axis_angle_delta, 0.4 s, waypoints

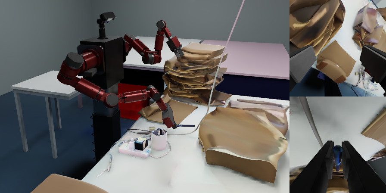R 559 -112 54, 35 40 -85, -30 91 30, 12. L 463 400 419, 55 -1 -84, 49 -81 33, 78. Camera 936 -1742 866, -32 88 -34, 94 34 0

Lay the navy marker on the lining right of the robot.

right position: 0.0 -0.1 -0.3; rotation: 0.37 0.53 -0.77 5.4; gripper: 0.0
